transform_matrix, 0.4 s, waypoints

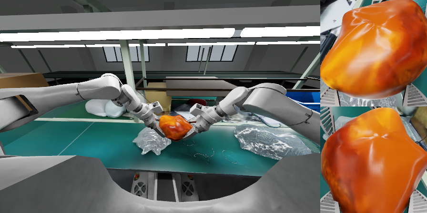R 183 -139 159, 36 44 -82, 91 -38 19, 120. L 209 17 158, 29 -48 -83, -95 -23 -20, 120. Base. Camera -245 25 580, 87 0 -49, 0 -100 -1
right matrix: 0.228 0.906 0.357 0.183 0.813 -0.379 0.441 -0.139 0.535 0.190 -0.823 0.159; gripper: 0.120
left matrix: 0.094 -0.953 0.289 0.209 -0.844 -0.230 -0.484 0.017 0.528 -0.198 -0.826 0.158; gripper: 0.120
base: 0.000 0.000 0.000

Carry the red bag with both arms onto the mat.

right matrix: 0.209 0.915 0.344 0.178 0.816 -0.357 0.455 -0.100 0.539 0.186 -0.821 0.158
left matrix: 0.117 -0.947 0.299 0.200 -0.843 -0.254 -0.475 0.056 0.526 -0.196 -0.828 0.158; gripper: 0.119
base: 0.000 0.000 0.007
